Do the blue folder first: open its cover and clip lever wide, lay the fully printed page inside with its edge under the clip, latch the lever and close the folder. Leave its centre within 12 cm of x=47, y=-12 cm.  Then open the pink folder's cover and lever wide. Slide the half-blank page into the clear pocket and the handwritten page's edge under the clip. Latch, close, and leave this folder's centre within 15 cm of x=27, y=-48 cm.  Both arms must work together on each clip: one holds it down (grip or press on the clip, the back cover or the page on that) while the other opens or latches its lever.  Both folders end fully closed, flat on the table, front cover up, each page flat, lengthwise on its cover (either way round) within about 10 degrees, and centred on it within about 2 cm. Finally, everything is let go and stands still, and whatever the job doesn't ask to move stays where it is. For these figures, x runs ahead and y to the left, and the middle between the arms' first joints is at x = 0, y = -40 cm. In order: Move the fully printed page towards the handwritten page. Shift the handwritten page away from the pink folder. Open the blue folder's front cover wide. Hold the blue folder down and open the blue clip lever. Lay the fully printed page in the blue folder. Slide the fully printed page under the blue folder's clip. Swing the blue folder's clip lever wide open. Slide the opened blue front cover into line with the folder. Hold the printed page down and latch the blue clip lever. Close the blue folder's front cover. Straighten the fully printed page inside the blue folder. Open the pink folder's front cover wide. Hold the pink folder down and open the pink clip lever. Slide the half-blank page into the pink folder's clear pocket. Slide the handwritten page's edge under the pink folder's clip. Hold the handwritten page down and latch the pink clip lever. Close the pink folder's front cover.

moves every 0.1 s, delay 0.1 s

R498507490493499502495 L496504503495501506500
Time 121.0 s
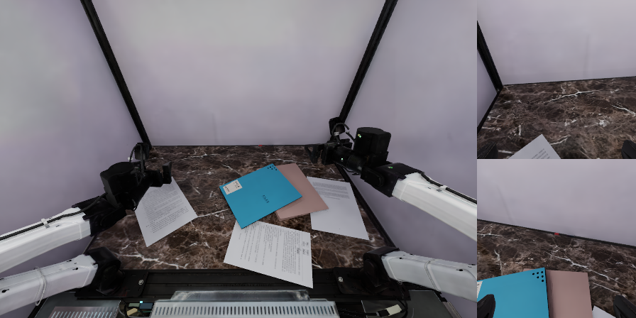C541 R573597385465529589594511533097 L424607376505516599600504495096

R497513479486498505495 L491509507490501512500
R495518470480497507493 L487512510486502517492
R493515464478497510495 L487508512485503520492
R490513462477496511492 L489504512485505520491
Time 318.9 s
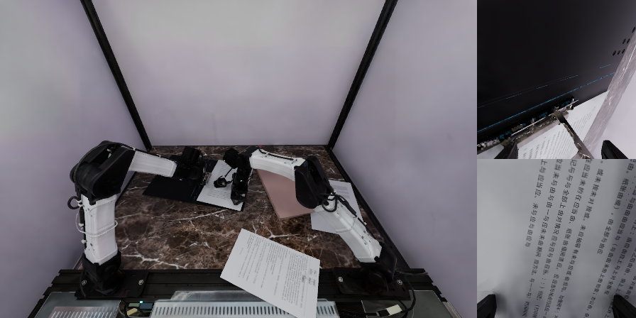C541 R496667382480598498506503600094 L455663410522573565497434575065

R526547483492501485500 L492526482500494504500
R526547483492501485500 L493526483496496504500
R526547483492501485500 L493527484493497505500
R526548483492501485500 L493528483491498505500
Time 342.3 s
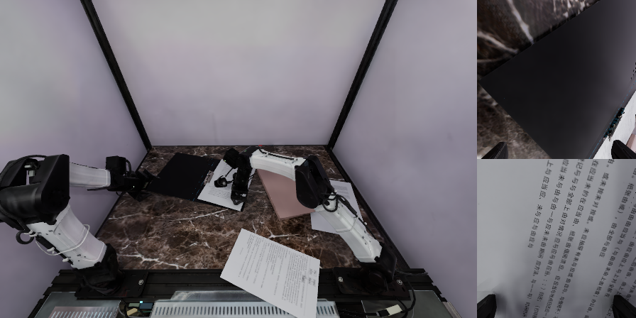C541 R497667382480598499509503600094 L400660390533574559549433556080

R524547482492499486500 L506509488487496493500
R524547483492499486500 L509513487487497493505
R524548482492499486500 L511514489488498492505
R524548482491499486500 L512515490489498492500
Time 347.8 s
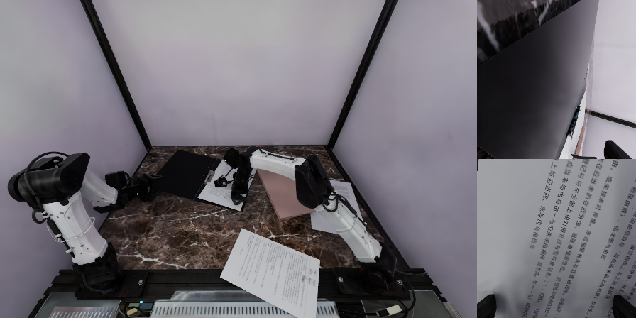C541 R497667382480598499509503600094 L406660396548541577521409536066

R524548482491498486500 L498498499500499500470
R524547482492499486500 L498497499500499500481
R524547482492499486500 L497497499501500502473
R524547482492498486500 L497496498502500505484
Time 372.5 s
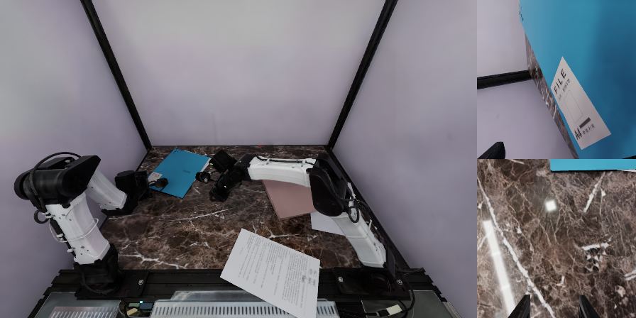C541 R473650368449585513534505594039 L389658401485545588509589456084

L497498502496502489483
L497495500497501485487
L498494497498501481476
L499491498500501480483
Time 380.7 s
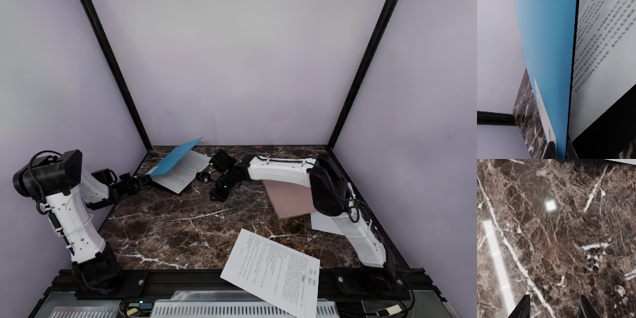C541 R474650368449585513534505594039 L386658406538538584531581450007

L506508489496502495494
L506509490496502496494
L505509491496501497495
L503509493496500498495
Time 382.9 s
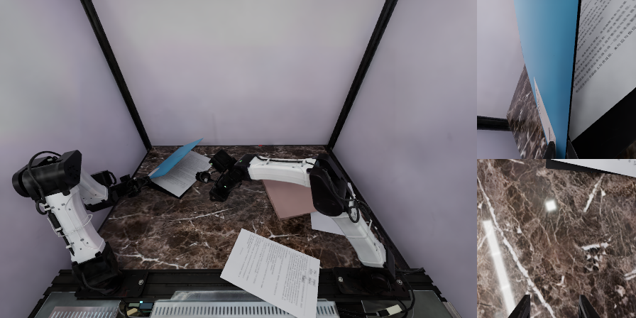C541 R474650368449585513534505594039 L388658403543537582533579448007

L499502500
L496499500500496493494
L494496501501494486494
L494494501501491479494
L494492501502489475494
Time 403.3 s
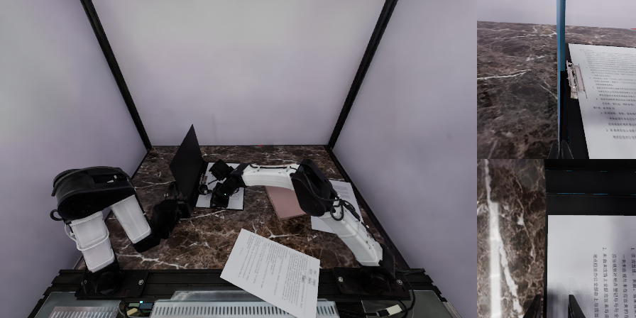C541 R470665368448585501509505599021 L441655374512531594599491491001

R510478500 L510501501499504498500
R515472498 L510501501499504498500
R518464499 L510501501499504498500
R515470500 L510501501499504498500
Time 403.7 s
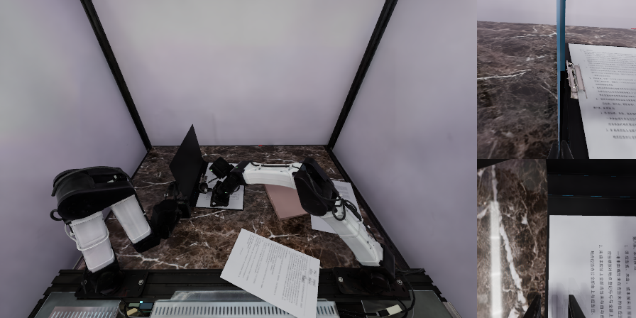C541 R471662368448586501508505600021 L441655374512531594599491491001

R510481500 L510501501499504498500
R507494498 L510501501499504498500
R506503496 L510500501500504498500
R506503496 L510500501499504498500
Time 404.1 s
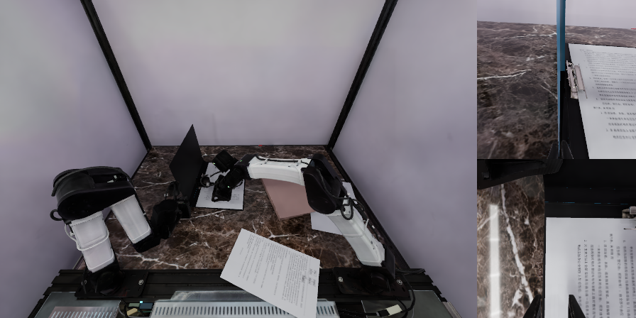C541 R473655369447585502509503600021 L441655374512531594599491491001

R505501497 L510501501499504498500
R502497499 L510501501499504498500
R500493500 L510501501500504498500
R499492500 L510501501499504498500
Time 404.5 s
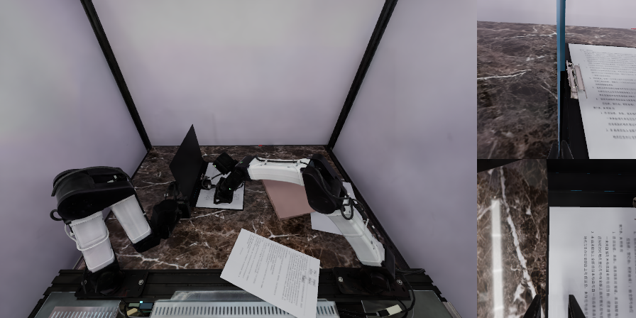C541 R475657368449586501509505599021 L441655374512531594599491491001

R498494500 L510500501499504498500
R499498500 L510500501500504497500
L510501501499504498500
R499502500 L510501501499504498500
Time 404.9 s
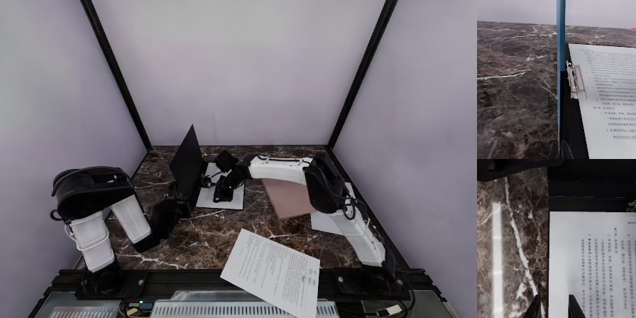C541 R475655368447585501509504600021 L441655374512531594599491491001

R499502501 L510500501500504497500
R499502500 L510500501500504498500
R499503501 L510501501499504498500
R499502501 L510500501500504497500
R499502500 L510501501499504498500
R499502501 L510500501499504498500
R499502501 L510501501499504498500
R499502501 L510501501499504498500
R499502501 L510501501500504498500
R499502500 L510500501500504497500
R499502500 L510501501499504498500
R500502501 L510499501500504497500
R515502501498505498507 L510500501500504497500
R530503501496509496507 L510501501499504498500
R543503501495512495505 L510501501499504498500
R550494503495515495500 L507499502500504498500
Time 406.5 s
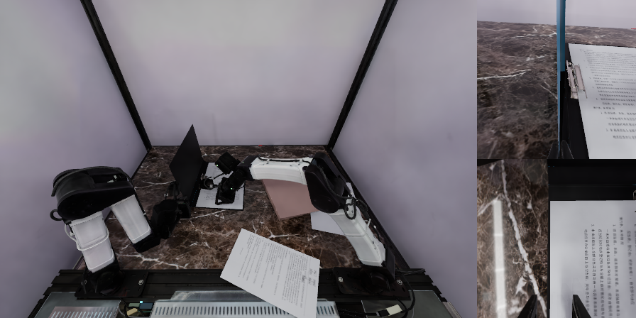C541 R479659367450587499511507599028 L441655374512531594599491491001

R547483506497517497500 L504499503500504498500
R545481507498517498500 L501498504500505498500
R546486505498517497507 L494499507500505498500
R549492503496517496507 L488499509500506499500
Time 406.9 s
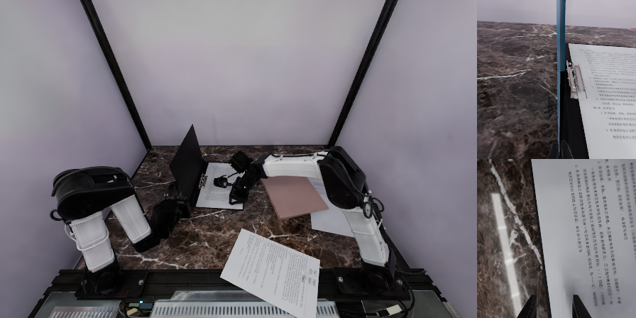C541 R494657368455589501525512596029 L441655374512531594599491490001

R550495502496517495500 L482499511500505500500
R550494502495517495500 L476499512501504503500
R551493501495517495500 L470499514502503506500
R551494500495517494500 L467499514502502507500
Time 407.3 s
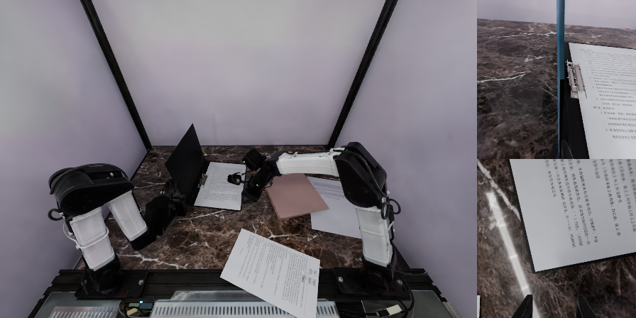C541 R508656369458591503539515591035 L438655376519532593598488484001

R554496498494517494506 L464499515502501509500
R555498496493517493506 L461500515503500511500
R555499495492516493500 L458500515503498512500
R555499494492516493505 L456500515503497513500
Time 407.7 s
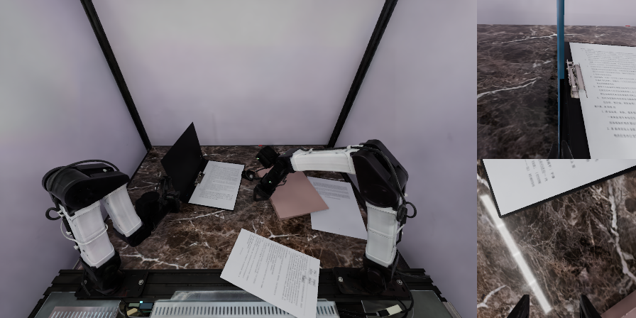C541 R522654370461592504552518583040 L431655381523532592597491479001

R556500493491516493500 L454500515503497514500
R556501491491516493500 L453500515504497515500
R556501491490516494500 L452500516504496516500
R555501489490515494500 L452501517504496516500
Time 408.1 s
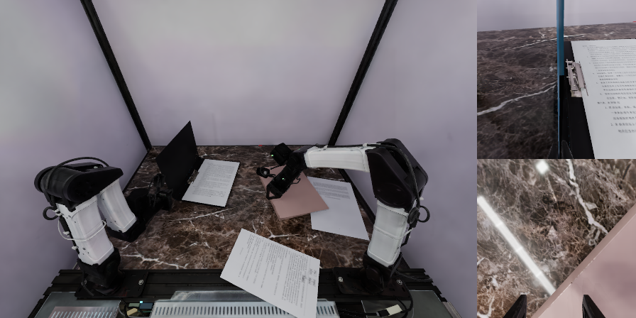C541 R537654371465594504565521573045 L422655384524532592597498476001

R554501488490515494500 L452501518504496517500
R553501487489515495506 L450501519504495517500
R552501486488515495506 L449502519504495518500
R552501485488514496500 L450501518504495518500
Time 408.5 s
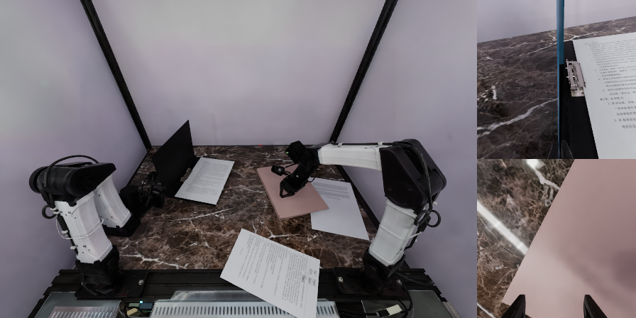C541 R552653373469595503576523561048 L413655388524531592596507473001

R551502484487514496500 L449502518503495519500
R550503482487514497500 L449502517503495519500
R548504482487513497500 L449503517503495520500
R547508481487512498507 L449503517503495520500
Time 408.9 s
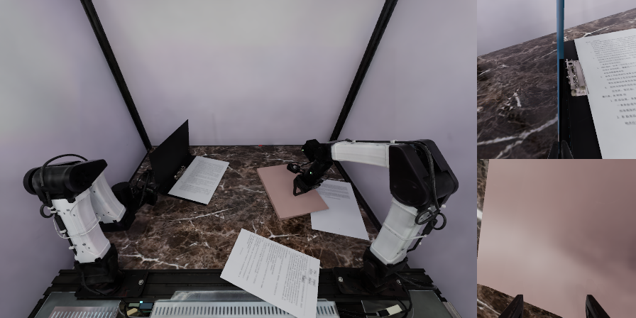C541 R568653374472596501585525546050 L405655392524530592593519470001

R546510481488511499507 L448504517503495520500
R544513480488511499500 L447504516503495520500
R540515480488509499500 L451505513503496520500
R533516481488508499500 L457506510502496519500
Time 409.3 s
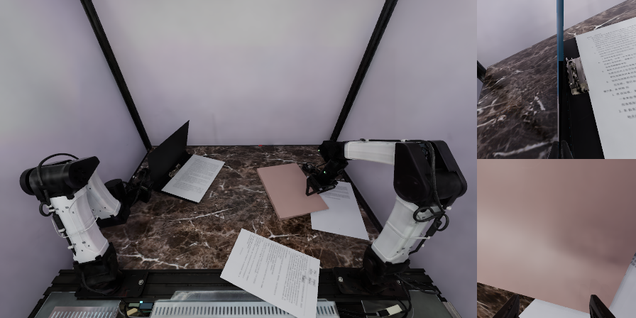C541 R583655373473596499591526531057 L397655397524530592589532466001

R526517481488506500500 L462506507501495517500
R520519480488504500500 L465506507500494515500
R516518480488503500500 L466505506500493514500
R512516481489502500500 L467505505499493512500
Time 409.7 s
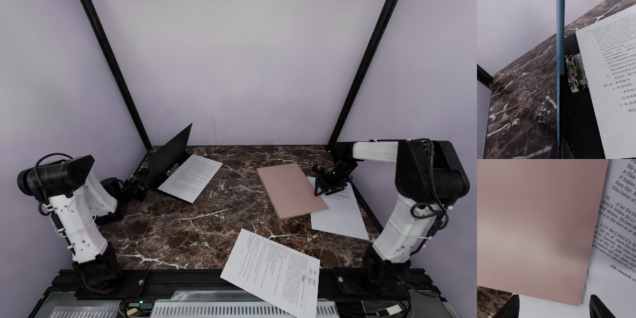C541 R592657374473596498594527522057 L393655398526530592582543463001

R509514481490502500500 L469505504499492511500
R504511481491501501500 L469507505498494516500
R501509482491500501500 L468510505498497521500
R499509482491499501500 L469510504497496520500
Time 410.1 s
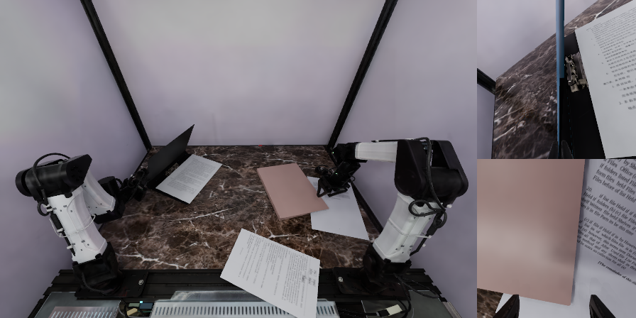C541 R595658373473596497594527519057 L391655399527531591578549460001

R499509482491499501500 L474513501495497521500
R499509482492499501500 L480516497493498523500
R499507484493500500500 L481518496492497522500
R499505488495500500500 L481520495492495517500
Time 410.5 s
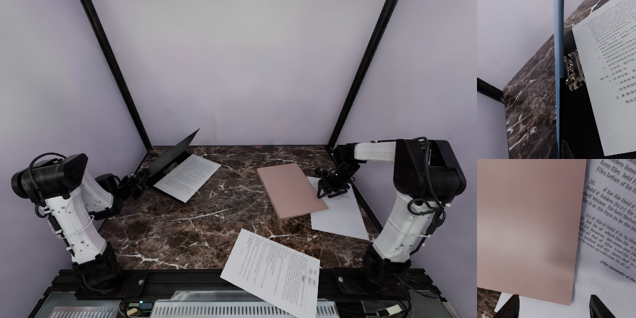C541 R595660372472596494594528519057 L390654401529532590567561457001

R500503493497500500500 L480521495492493512500
R500501497 L478521495492491509499
L478520496492490507499
L478519496492489506499
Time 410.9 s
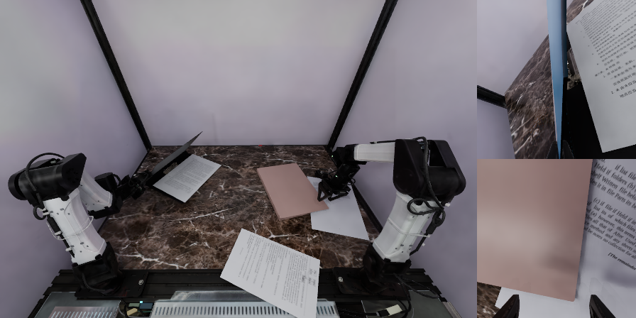C541 R594660369472596490594529518057 L391654401530534589560566455002

L478519497492489506499
L477519497492488506499
L477518497492488506499
R500488500 L479517498493489503499
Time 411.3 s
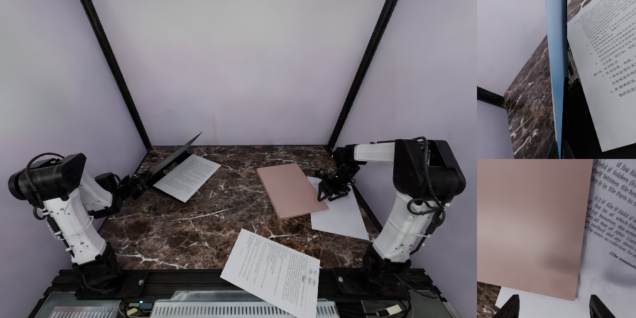C541 R594661369472596490594529518057 L391654400530534589560566454002

R500477500 L482517499494490501499
R490469503502498501505 L485516501495491499499
R482462509507496501505 L487514502496492497499
R468467516512493502507 L488511504497492497499
R457474518515490503500 L488508505499493497498
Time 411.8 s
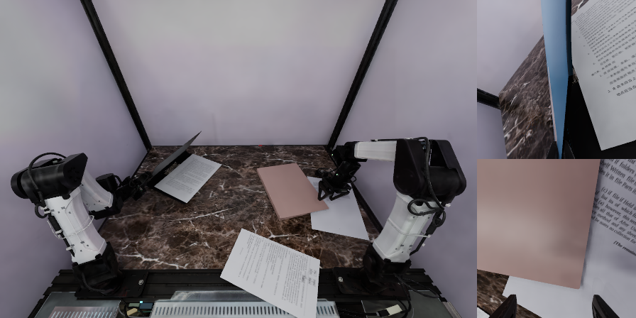C541 R593657368472595488594530519062 L392656400532535588561563453003

R451481521516490504500 L489506506499493497498
R451485524517490505505 L491504506500494497498
R451486527519491506500 L492503506500495496498
R451487528519491506500 L494503506501495495498
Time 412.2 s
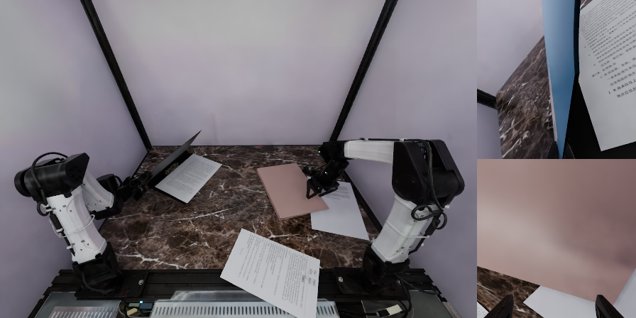C541 R579654370471595492589530534068 L392657401533533588564561453003

R450487528519491507500 L496502507501496494498
R449487527519491508500 L497502506501497494499
R450488527519491508500 L499502506501497494499
R448489528518490508508 L501501505500497492499
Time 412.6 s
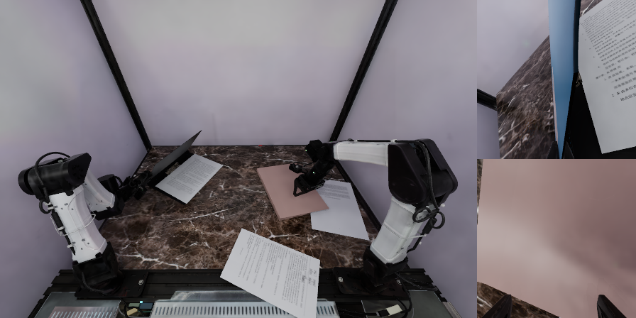C541 R566654374467595500583528548069 L392656402534531589566559454002

R447491528518490509508 L503501504499498491499
R447493528517490509505 L504501504498498490499
R446491530517489510500 L507500501497497488500
R444489531518489510500 L510500499495497486500
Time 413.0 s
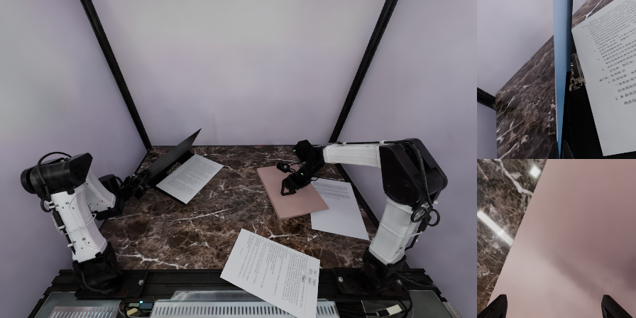C541 R553655378462592506575527560077 L392656402534529589570556455001

R443486532519488511500 L511500497494497486500
R442484532519487511508 L512501495494496487500
R441484532519487512508 L512501493494495487500
R442483532519487512505 L512501492494494488500
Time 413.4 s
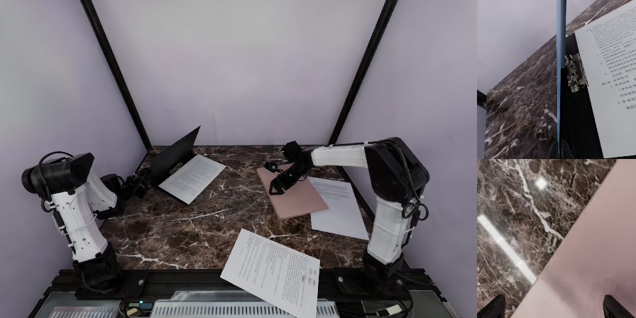C541 R540657382456589510567525570082 L395655402536529589575547454001

R441484531519486513500 L512501492494494489500
R440484529519486513500 L511501492494493489500
R440483529519486513500 L510501492495493490500
R439484528519486514508 L509501492495493490500
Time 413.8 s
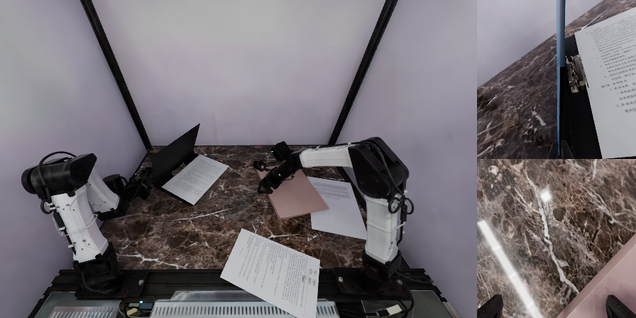C541 R527658387448585513556522580084 L399655401536530588580539454001

R438483527519485514508 L508501492496494491500
R439484527518485514505 L508501492496494491500
R439484526518485515500 L509502491496494492500
R438484525518485515500 L509502491496494492500
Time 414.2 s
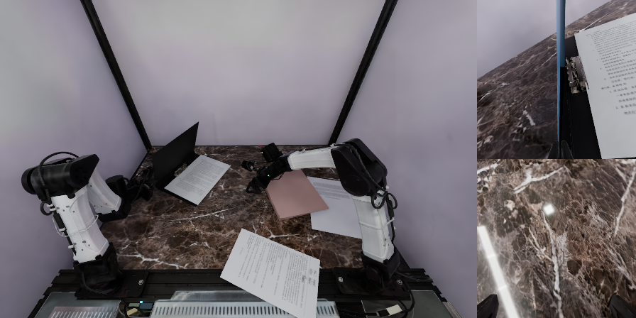C541 R513661392440579514544517588092 L402655399535531589584533456001

R441484522518486515500 L509502491497494492500
R452482518516489513500 L505502493497494494500
R466479513513492511500 L507502492497494493500
R477475511510495509500 L510502490496493492500
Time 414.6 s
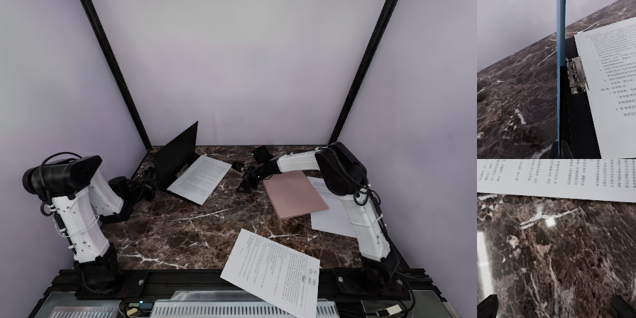C541 R501664396433573513533513594092 L405655397533531589586528458001

R481474512509497508500 L513502488496493491500
R482475511509498507500 L513502488496493490500
R483477511508498507500 L512502489496493490500
R485480509507498506500 L509502490496493491500
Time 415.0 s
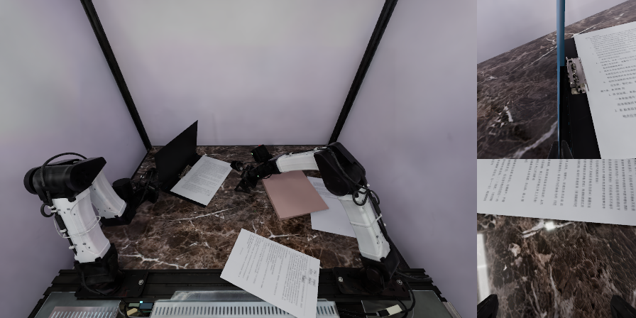C541 R499662397431571514531511595092 L409655395532531589589522460001

R489486505505498504500 L507502491497493492500
R494493501502499502500 L506502492497494493500
L505502492498494494500
L505502492498495494500
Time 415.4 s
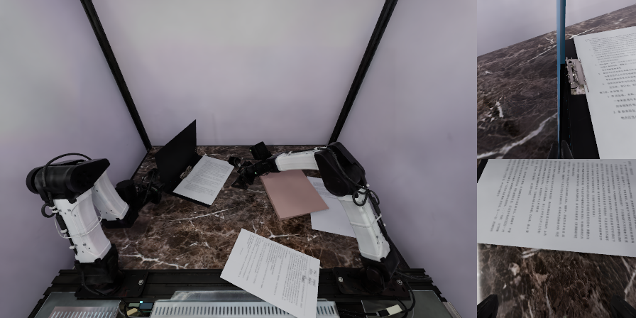C541 R496657399427567517528507596092 L412655393530531590592516464001

R502502500 L506502492498495495500
R502502500 L506501492498496495500
R502502500 L504501493498496496500
R502502500 L501501494498497496500
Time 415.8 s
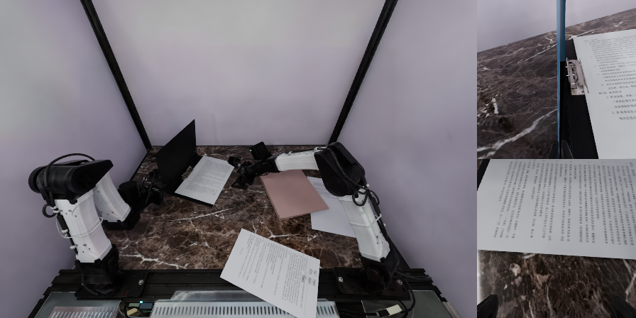C541 R496657399427567517528507596092 L413655392528531591593513466001

R502502500 L499502496499498497500
R502502500 L499502497
R502502500 L499501497
R502502500 L499501497
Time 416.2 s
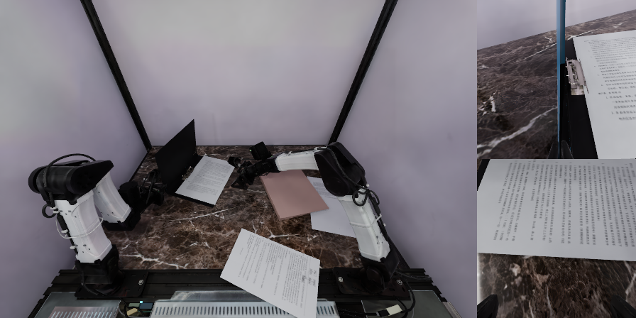C541 R496657399427567517528507596092 L414655391528532591594511467001

R502502500 L499501497
R501502500 L498501497
R501502500 L499501497
R501502500 L499501497
R501501500 L499501497
L499501497
L499501497
L499501497
